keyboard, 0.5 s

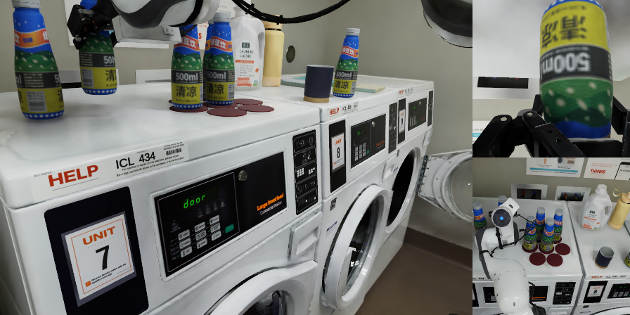R -304 12 719, -64 59 49, -61 0 -80, 63. Camera 145, 2 33 94, 100 -5 0

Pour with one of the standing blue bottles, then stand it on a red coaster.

> d37 r16 s28 k6 e1 j2 x40
